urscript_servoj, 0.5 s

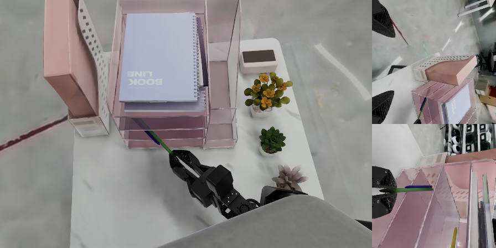R joints -26 -40 80 -105 -39 -4 -31, 408 35 93, 76 56 -34, 60 -80 0, 7. L joints 25 26 73 -153 -5 78 -95, 265 448 373, 75 -29 -59, -36 -93 -1, 92. Camera 142 33 885, 41 -4 -91, -11 -99 0
servoj([-0.4504, -0.7045, 1.3932, -1.8312, -0.6845, -0.0699, -0.5409]) # right
rq_move(236) # right
servoj([0.4387, 0.4565, 1.2691, -2.6656, -0.0810, 1.3564, -1.6617]) # left
rq_move(0) # left

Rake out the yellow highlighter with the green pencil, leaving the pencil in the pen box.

servoj([-0.4425, -0.7059, 1.4010, -1.8417, -0.6755, -0.0713, -0.5500]) # right
rq_move(255) # right
